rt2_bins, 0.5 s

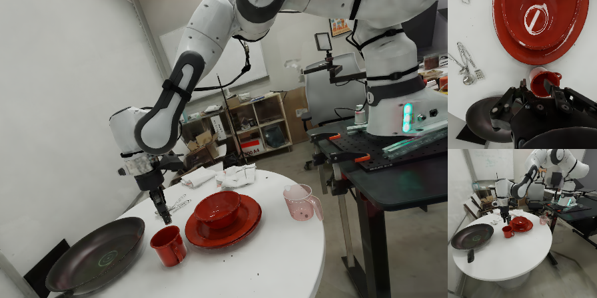R 729 129 114, 1 4 -100, -47 88 3, 49. Camera 381 672 455, 18 -94 -30, -95 -9 -31

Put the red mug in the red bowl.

0 139 129 127 128 128 121 111
